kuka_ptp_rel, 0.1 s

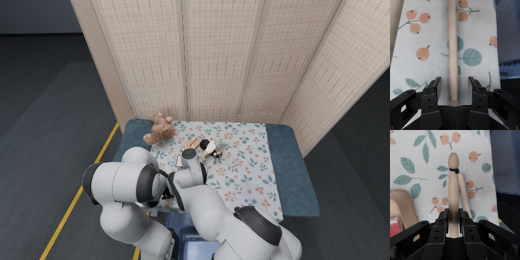R joints -35 -30 86 -147 43 134 75, 294 53 137, -1 -4 -100, -97 24 0, 14. L joints -24 0 18 -170 -71 154 110, 266 193 35, -2 -41 -91, -100 3 0, 40. Camera -118 16 1150, 63 3 -78, 1 -100 -2

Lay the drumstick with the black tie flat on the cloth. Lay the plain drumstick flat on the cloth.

R: PTP_REL {A1 -0.14, A2 0.01, A3 0.13, A4 -0.07, A5 0.00, A6 0.27, A7 -0.16}
R: GRIP(0.4)
L: PTP_REL {A1 5.27, A2 -3.11, A3 0.39, A4 0.54, A5 9.17, A6 -3.37, A7 -4.20}
L: GRIP(39.6)
